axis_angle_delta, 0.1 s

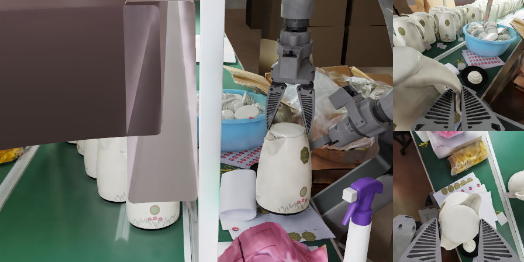R 291 111 265, 0 1 -100, 94 -34 0, 88. L 220 43 173, 51 -57 -64, -75 -67 -1, 12. Camera 577 1222 714, -5 -92 -38, -100 5 0

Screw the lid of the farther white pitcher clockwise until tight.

right position: 0.0 -0.2 -0.1; rotation: -0.85 -0.18 0.49 0.1; gripper: 9.9
left position: -0.2 0.1 -0.2; rotation: 0.47 0.86 0.21 0.2; gripper: 0.0
